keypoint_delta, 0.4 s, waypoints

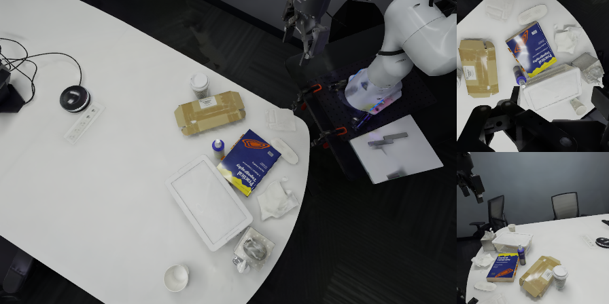R 169 534 414, -5 96 -27, 34 -24 -91, 88. Camera 1096, 0 96 28, 100 0 0

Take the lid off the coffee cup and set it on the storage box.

R400627561517496531482514518
